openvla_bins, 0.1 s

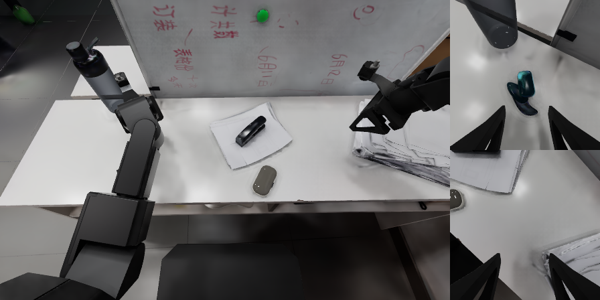R 330 -72 486, -25 26 93, 69 -63 36, 55. L -247 -101 594, -33 -12 94, 86 -44 25, 50. Base. Camera 557, 0 -50 -87

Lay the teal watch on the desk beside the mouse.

128 128 128 128 128 128 144 127 129 131 126 128 128 126 128 128 128
